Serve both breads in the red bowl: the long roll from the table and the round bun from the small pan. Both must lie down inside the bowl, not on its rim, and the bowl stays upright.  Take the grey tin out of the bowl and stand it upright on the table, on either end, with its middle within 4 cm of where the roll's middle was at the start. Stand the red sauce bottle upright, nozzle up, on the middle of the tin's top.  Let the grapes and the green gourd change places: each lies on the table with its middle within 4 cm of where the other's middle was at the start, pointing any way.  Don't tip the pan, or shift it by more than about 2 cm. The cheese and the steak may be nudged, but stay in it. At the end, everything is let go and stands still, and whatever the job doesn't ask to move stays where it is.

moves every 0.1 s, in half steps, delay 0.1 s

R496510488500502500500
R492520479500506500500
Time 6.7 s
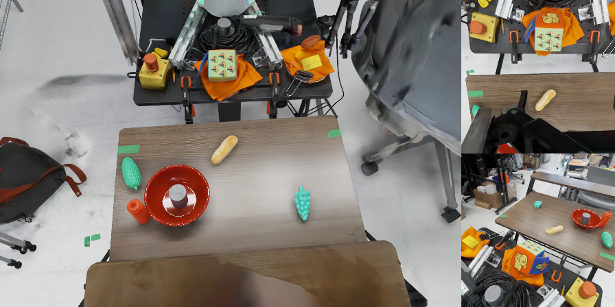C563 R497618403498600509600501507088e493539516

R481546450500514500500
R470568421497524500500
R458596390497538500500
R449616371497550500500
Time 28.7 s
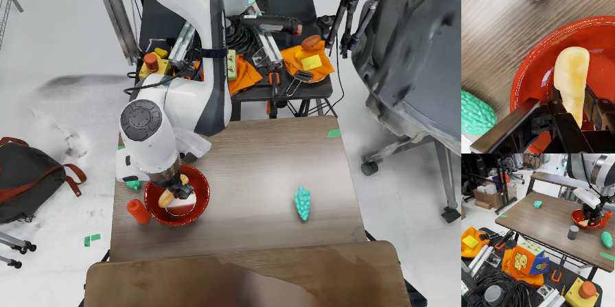C563 R464709329500600502582501443027e484572419

R500508490499500498519
R499502496499500498513
R499486498
R498472501
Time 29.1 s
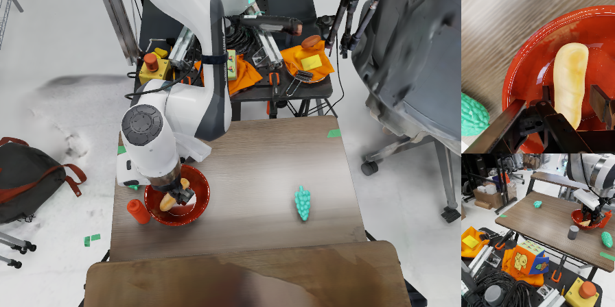C563 R464712327500600500583500443046e484574418

R498440504500492500500
R499410508502484499500
R483390524503466500510
R470380541504450499510
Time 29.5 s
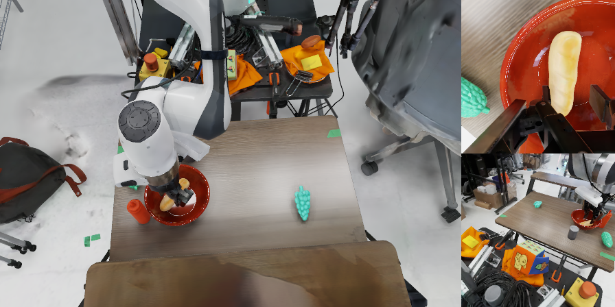C563 R463706324500600497585499448047e483572420

R437402567507428500519
R413428587508412501511
R393470601508400504522
R385502607508394504514
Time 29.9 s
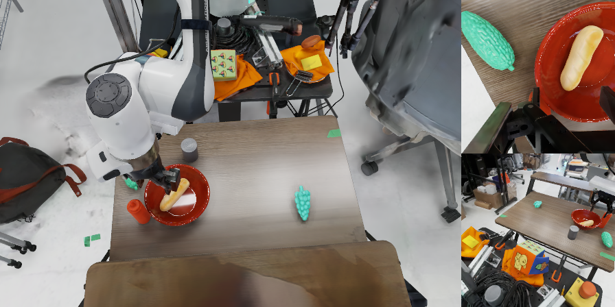C563 R456693325501600496597498475065e480565425

R402532597508404504521
R420550580505416504514
R449548556502440503506
R471544538502458503500
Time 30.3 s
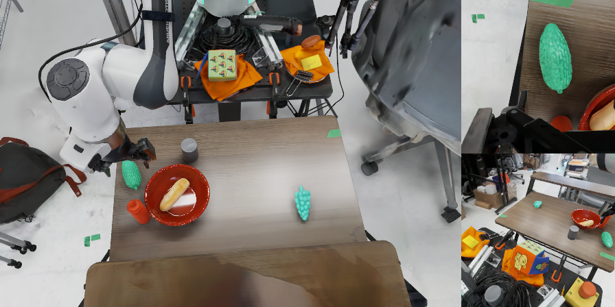C563 R437697338502600499596499527088e469564429

R490526524501476504500
R499512516501486504500
R502500513501492504500
R500494514501494504500
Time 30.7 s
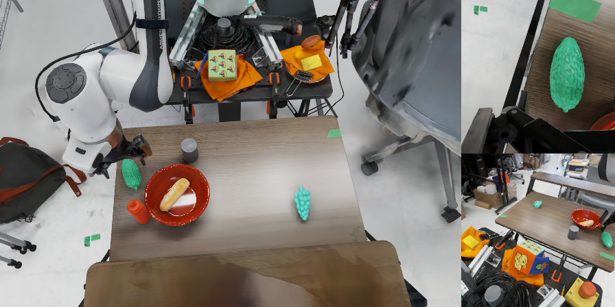C563 R435702340502600500592499539088e466566429

R499494516501496504500
R497494517
R499494516
R500492514
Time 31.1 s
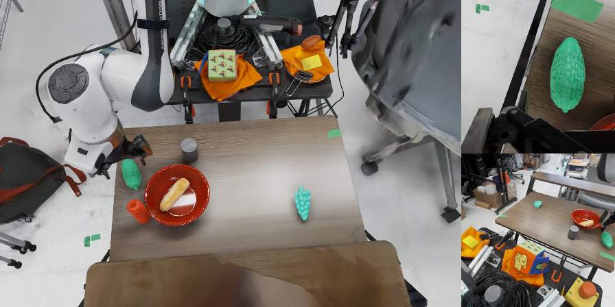C563 R435703340501600499591499541088e466566429

R501492512
R503492508
R502494503
hold
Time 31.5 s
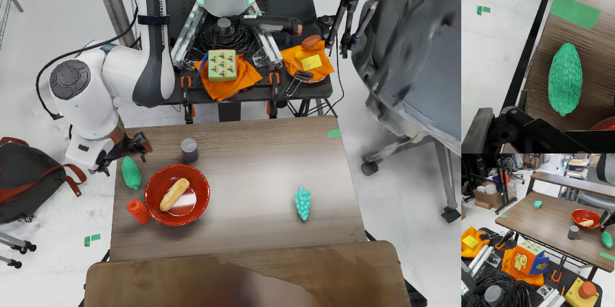C563 R435702342500600500591500541088e466565430

hold
hold
R499504498
R499504498
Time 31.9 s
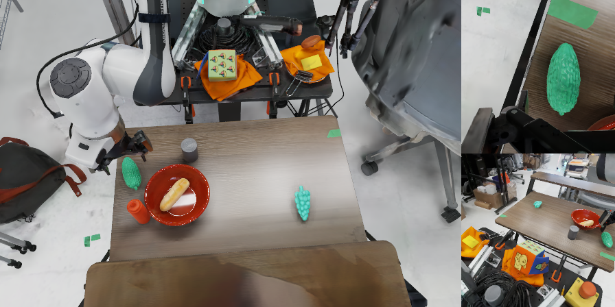C563 R435701342500600500591500541088e467565430

R499504498
R499504498
R499504498
R499504498
R499504498
R499504498
R499504498
R498502497
R498502497
R498500497
R498500497
R498512497
R498524497
R499544496
R499558496
R498556494500500500493
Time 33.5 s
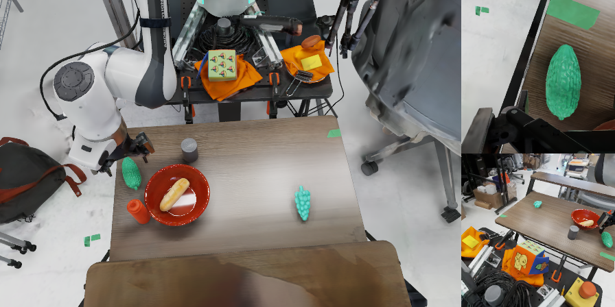C563 R435705343500600500591500541088e466566429

R496550491500500500493
R493534490500500500488
R493522490501500502494
R493510490501500502488
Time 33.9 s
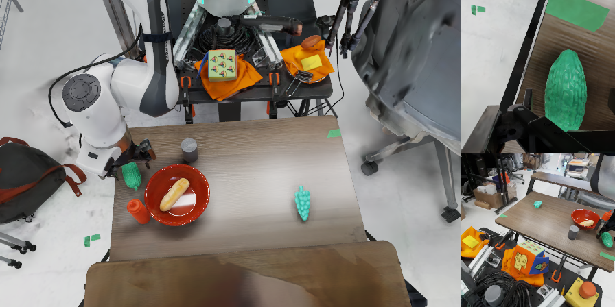C563 R436713343501600500591499541077e465570427

R494504492501500502494
R495500494501500502488
R495500494501500502494
R497500495501500502487
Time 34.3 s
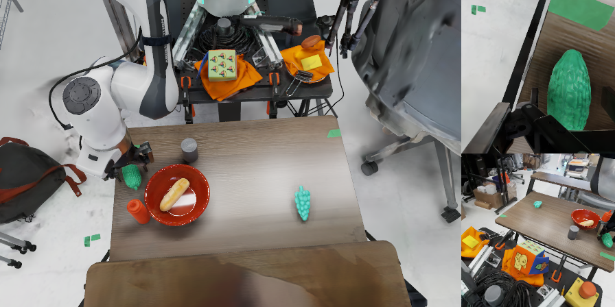C563 R435714342501600500591499541068e464572426

R498502497501500502491
R499502498501500502460
R502502499500500500460
R503500500500500500460
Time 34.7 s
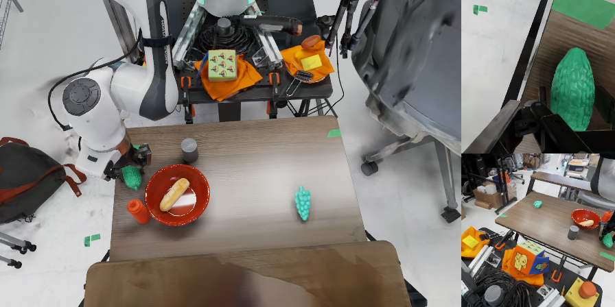C563 R435714342500600500591500541054e465572426

R501500502500500500460
R501486509502502499460
R502474516502502499461
R503438532502502499461
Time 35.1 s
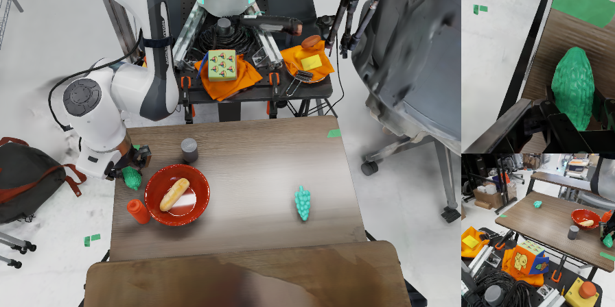C563 R435714341500600500591500541039e465571426

R506404550502504499490
R519366570502508499490
R533342590503514498490
R565354587502516496490
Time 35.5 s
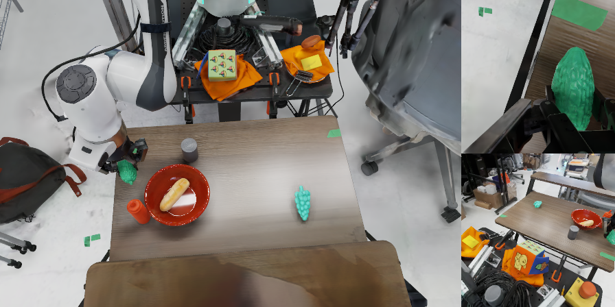C563 R434704343498600499592502539039e467565430

R593378581504518495490
R637426554503520493490
R668468532503522493490
R689502512503526493490
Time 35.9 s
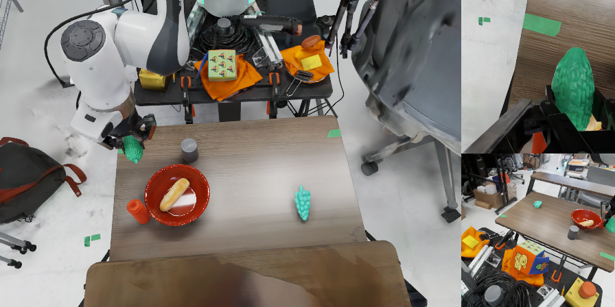C563 R445687349497600499595503531039e475553439

R694520499501528494490
R687526489499530496490
R681530481498532497490
R675534476498530497490
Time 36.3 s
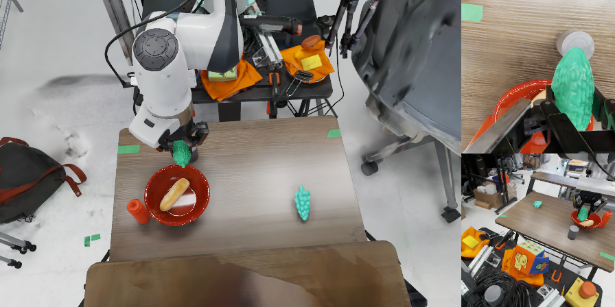C563 R474689347499600501598501517039e484552438

R671538471498530497490
R663546459498528497490
R659556450499526498490
R628570442499520498490
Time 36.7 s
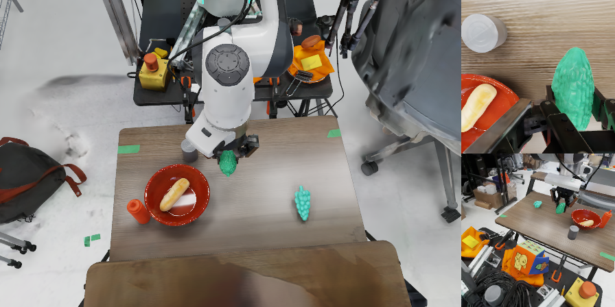C563 R498694344499600500600501504039e492554434

R601582438499516498490
R558576444499512498490
R531564451499510498490
R510540466497506500490
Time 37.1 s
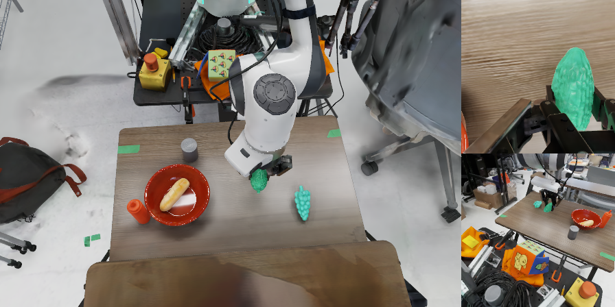C563 R518705336500600501600500495039e500564425

R503520476
R500504486
R501498492
R502496496
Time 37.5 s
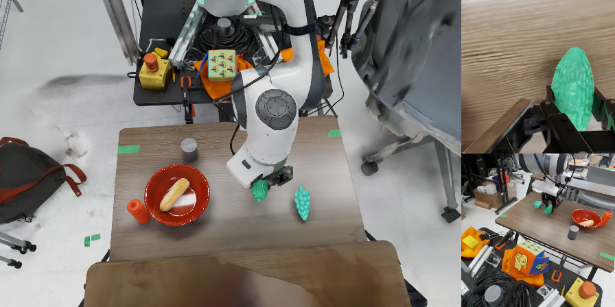C563 R519709333500600500600500493039e501568421

hold
hold
hold
hold
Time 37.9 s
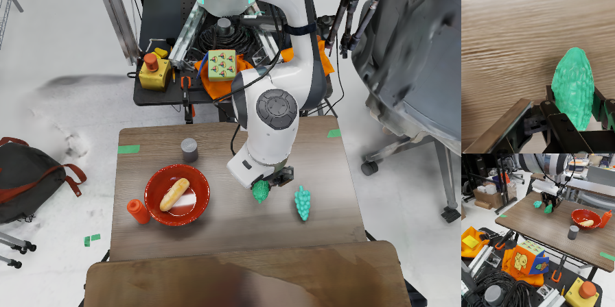C563 R519709332500600500600500493039e501569421

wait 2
R498508504
R498516504
R498524504
R500530503
R500526503
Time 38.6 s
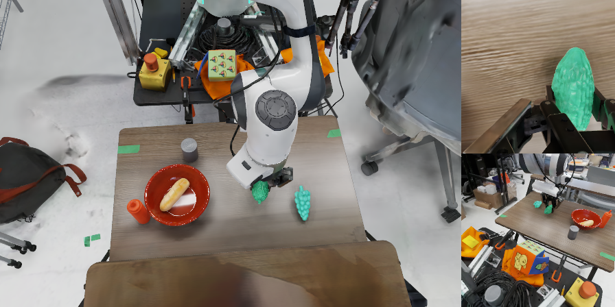C563 R519710333500600499600500493039e501569421

R501522502
R502514499
R500508497
R500504497
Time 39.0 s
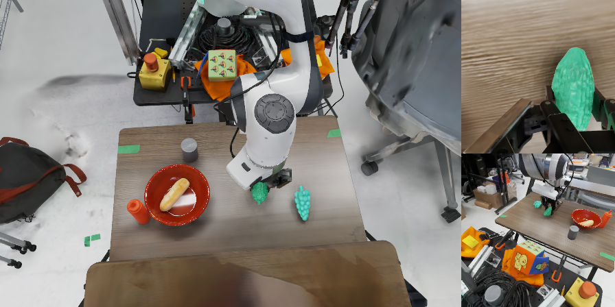C563 R519713333500600500600500493039e501571420

R499502496
R500502497500500500526
R500502497500500500526
R500502497500500500526
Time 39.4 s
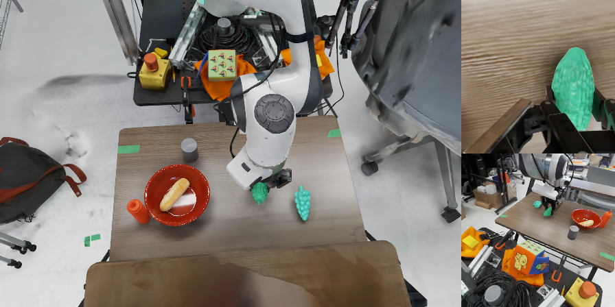C563 R519713333500600500600500493042e501571420

R500502497500500500520
R500486497500500500512
R500470497
R511438495
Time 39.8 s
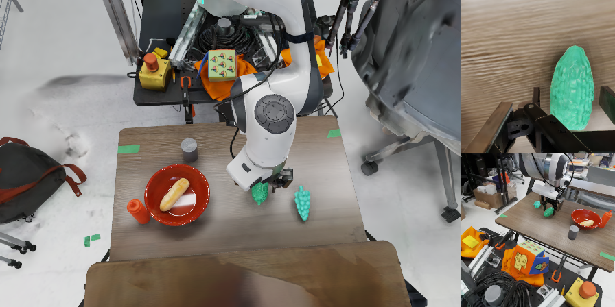C563 R519713333500600499600500493065e501571420

R522410496
R565400488506496501514
R605400481507496500514
R629436477507494500521
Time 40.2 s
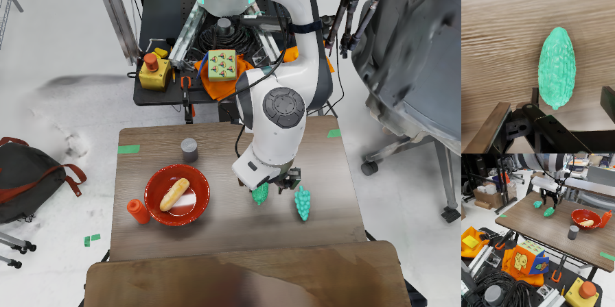C563 R524704328500600497600500494071e503568422

R632476474507496500512
R599512480507496500509
R566534482507498500500
R529532489507500500500
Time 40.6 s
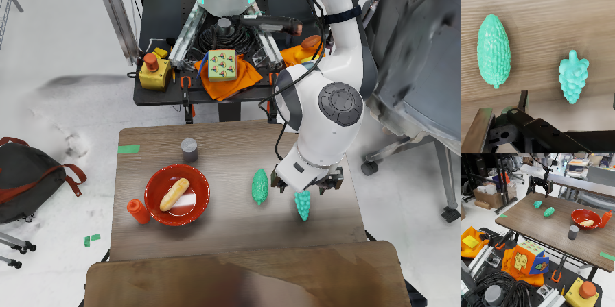C563 R543698324500600497600500497088e510570422

R505520494507502500500
R496506498506502501500
R496496501506500501500
R495492503506500501500
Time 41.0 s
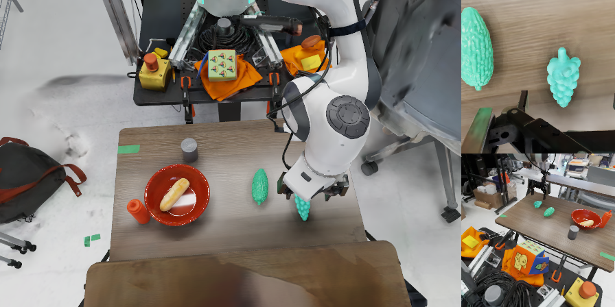C563 R546702323500600497600499496088e512574419

R495492506506500501500
R495494506
R497496507
R499498506
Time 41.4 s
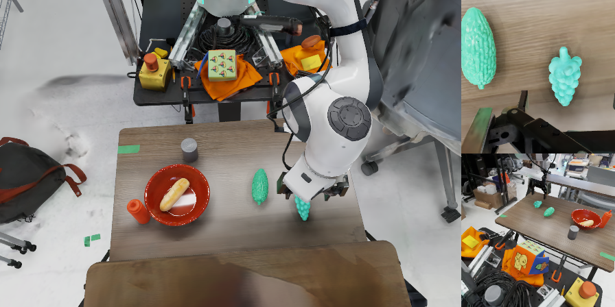C563 R545701323500600499600500496088e512574419

R501498504
R502498503
hold
hold
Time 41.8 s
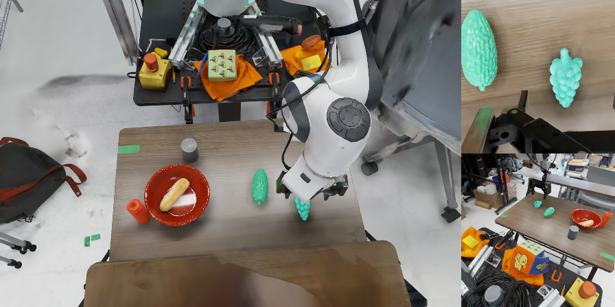C563 R545701323500600500600500496088e511575419

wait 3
R500512503
R500524503
R501544502500496500500
R501564502
R503568498500496500494
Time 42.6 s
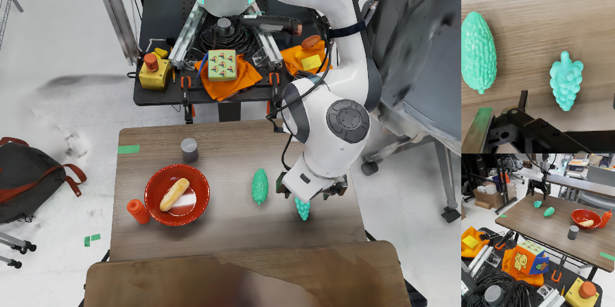C563 R545703324500600501600500497088e511575419

R506562491497496500494
R508548484496496498489
R508536480493498497494
R508522480493498497488
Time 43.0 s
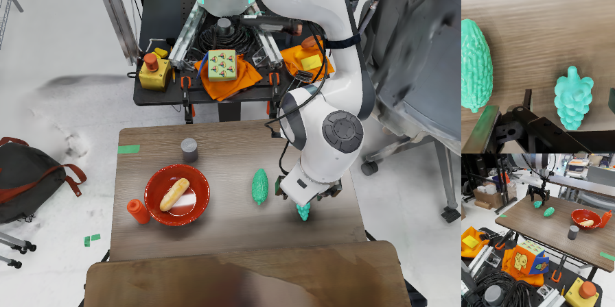C563 R544711326499600503600501498078e512579417

R508516480493498497493
R506512481493498497488
R507512483493498497494
R507512483493498497489
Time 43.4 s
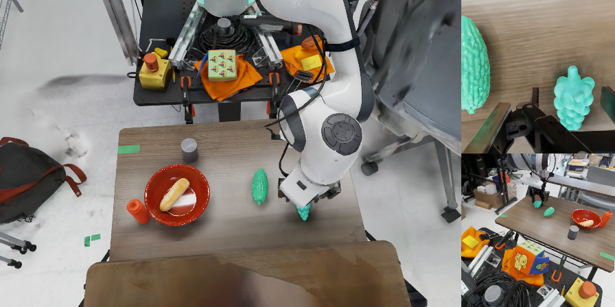C563 R545712326499600503600501498064e512580416

R506514484493498497494
R505512487496500498460
R503510490497500500460
R501506494497500500460
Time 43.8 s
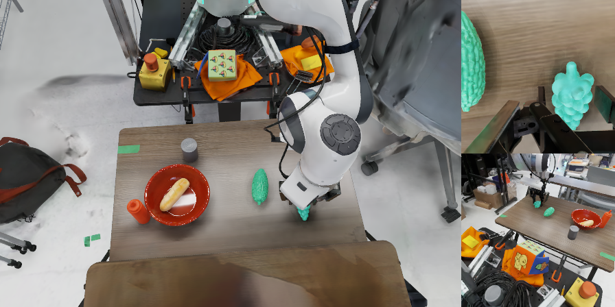C563 R545713324500600501600500498051e512581416

R500502497498500501460
R496488508500500500460
R493478517501500502460
R484448539501498502460
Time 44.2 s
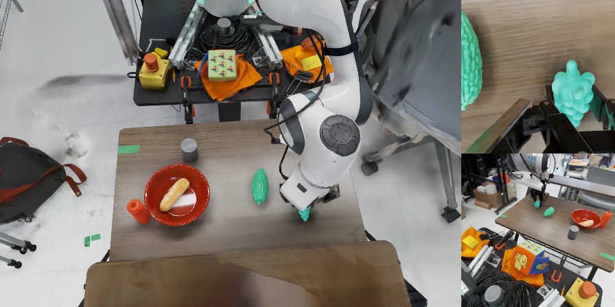C563 R546714323500600500600500499041e512581416

R475418562
R447394587501496502490
R421378606501494502490
R376392609503490500490
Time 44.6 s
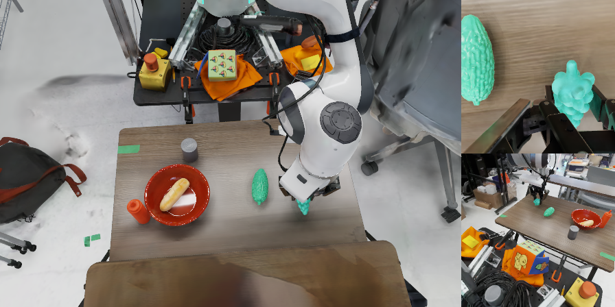C563 R543706327500600499600500500041e510574419

R344412609502488499490
R323442600502488499490
R319466591502488499490
R323478583502486496490
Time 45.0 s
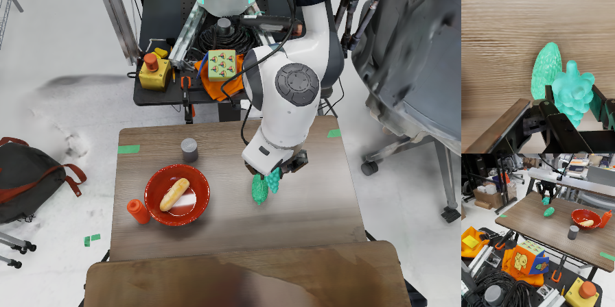C563 R521695335499600499600501507040e501560428

R330484575502484496490
R334482570500484497490
R336482566500484497490
R339480564500484497490
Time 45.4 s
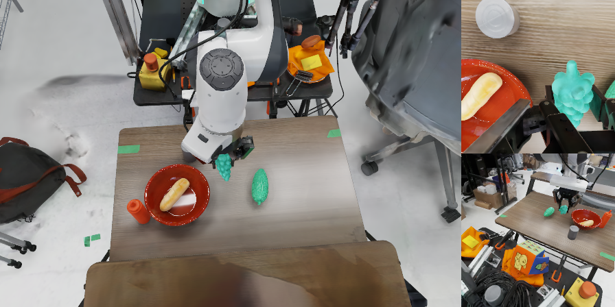C563 R492694342498600500599502516040e490555433

R339480561499484496490
R343480559499484496490
R342482557499484496490
R349490547499486496490
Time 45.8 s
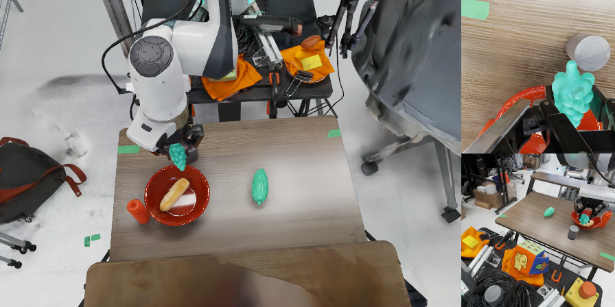C563 R464693348498600500597502525040e481553437

R354500536499486496490
R381522506499488496490
R408546478499490496490
R447574447501492494490
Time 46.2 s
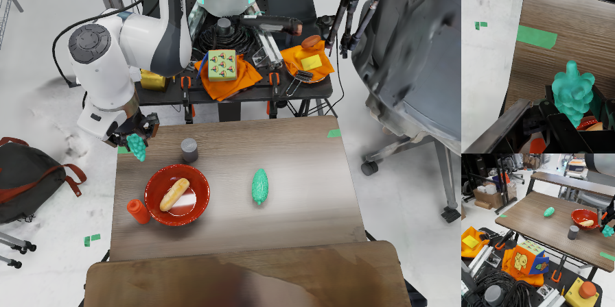C563 R440694353498600500595502532040e473555438

R473594428501494494490
R491586433501496494490
R497570441
R502540459
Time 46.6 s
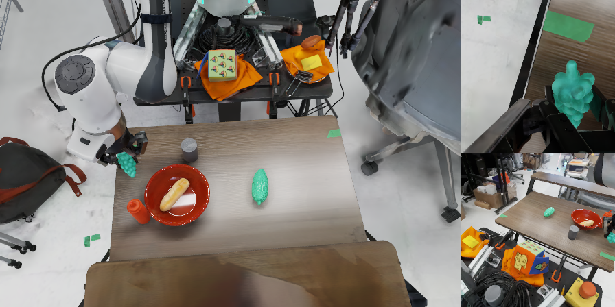C563 R434705346499600500593501536040e468564430

R504514475
R507500485
R508492494
R509492499
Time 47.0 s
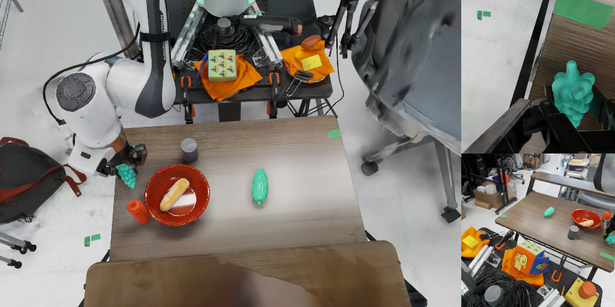C563 R433710341499600500593501536040e466570426

R511494502
R511496505
R509496506
R506496505
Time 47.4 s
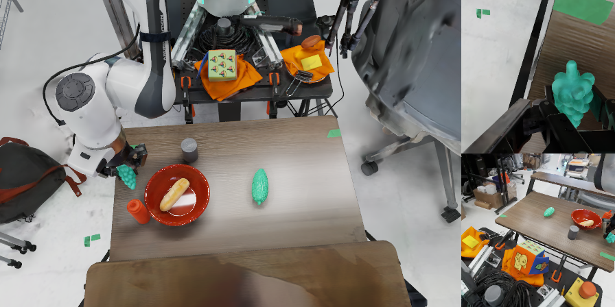C563 R433709341499600499593501536040e466570426

R505496506
R501494504
R501494504
R500494503
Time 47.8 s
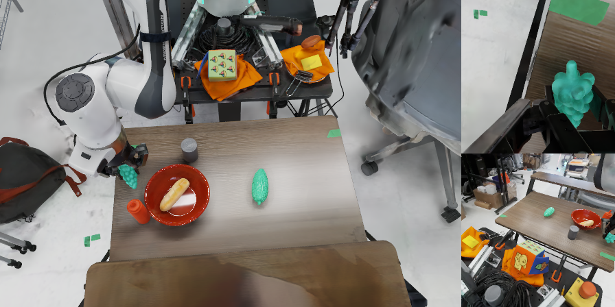C563 R434709341500600500593500536040e466570426

R500494503
hold
hold
hold
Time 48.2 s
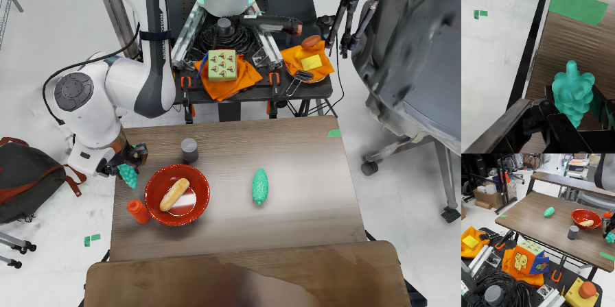C563 R434708341500600500593500536040e466569427

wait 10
R499508498
R499518498
R499526498
R498532497
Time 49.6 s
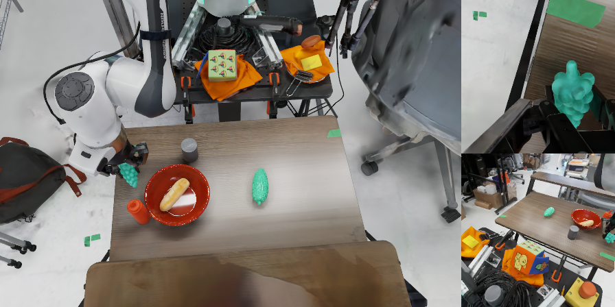C563 R435709342501600501593499536040e467569427

R497532492
R496532491
R493528487
R492522486
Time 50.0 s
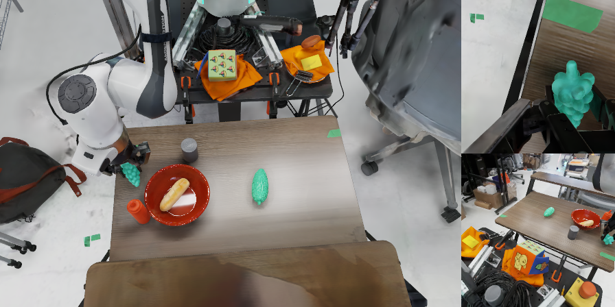C563 R435711343501600502593498536040e466570426

R493518483
R492516481
R492516481495500503526
R492518481495500503526
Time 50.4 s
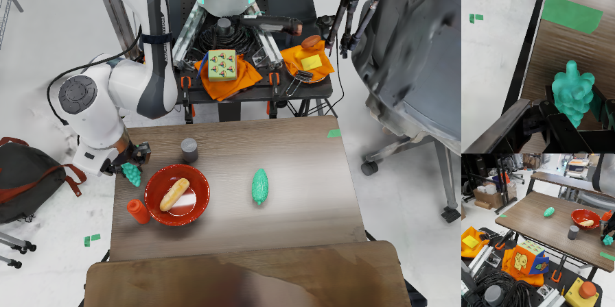C563 R435711343501600502593498536040e466570426

R492516486497500502526
R493514487498500501519
R495494489498500501511
R496476491
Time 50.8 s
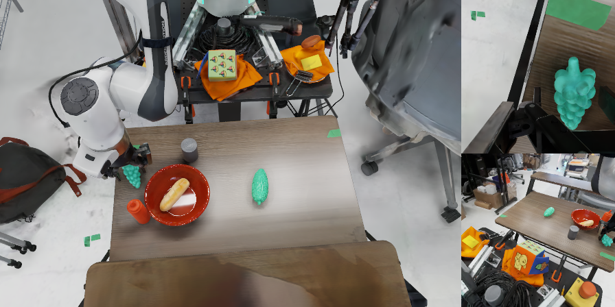C563 R435713342501600500593499535064e466571425

R499440496498502501500
R504410502500504500500
R524392517503510500505
R549386534504516499505
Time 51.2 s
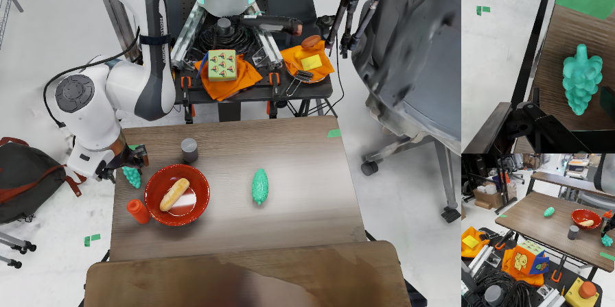C563 R433708339499600498594501535066e467570426

R594408558506526498510
R628434578508532497506
R655464596508538497512
R665482603506540498507
